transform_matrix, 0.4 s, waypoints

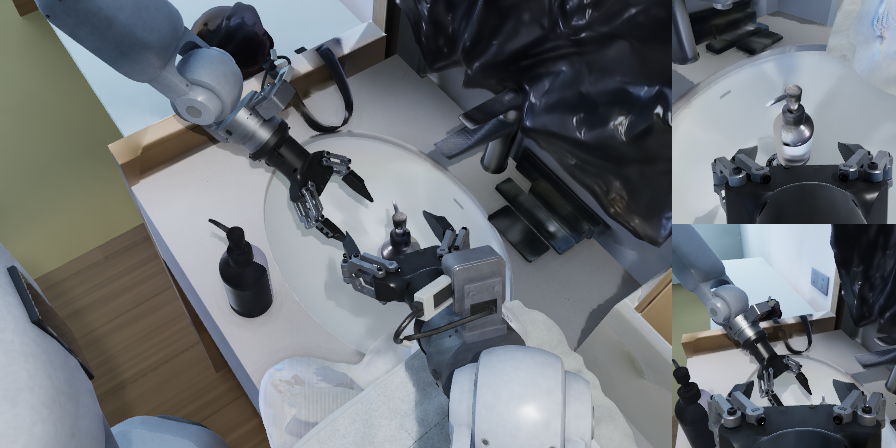R 445 -48 209, 27 84 -47, 95 -30 1, 88. L 509 79 -10, 38 -71 -59, -82 -55 13, 90. Camera 187 -329 821, 30 43 -85, 83 -56 0
right matrix: 0.139 0.953 0.270 0.445 0.454 -0.304 0.837 -0.048 0.880 0.007 -0.475 0.209; gripper: 0.088
left matrix: 0.419 -0.823 0.384 0.509 -0.440 -0.554 -0.707 0.079 0.794 0.127 -0.595 -0.010; gripper: 0.090

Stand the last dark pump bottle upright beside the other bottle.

right matrix: 0.137 0.953 0.271 0.445 0.453 -0.303 0.838 -0.048 0.881 0.008 -0.474 0.209; gripper: 0.090
left matrix: 0.406 -0.816 0.410 0.547 -0.424 -0.566 -0.707 0.017 0.809 0.113 -0.577 -0.063
